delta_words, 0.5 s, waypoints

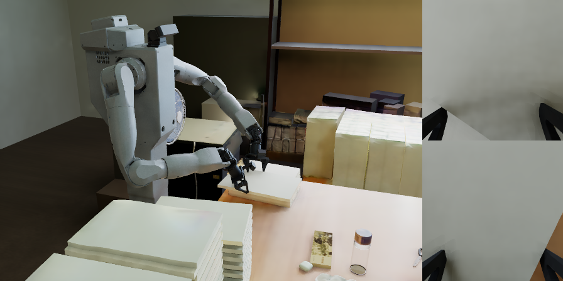R 172 890 1763, 52 83 19, 7 18 -98, 90. L 248 893 1958, -1 85 -53, -97 -14 -20, 90. Camera 1098, 0 34 94, 100 0 0

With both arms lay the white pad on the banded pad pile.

R right 12 up 26 away 86 tipaway 5 ccw 2 tipright 2 close 1 L left 6 up 26 away 11 tipnear 6 cw 3 tipleft 2 close 1
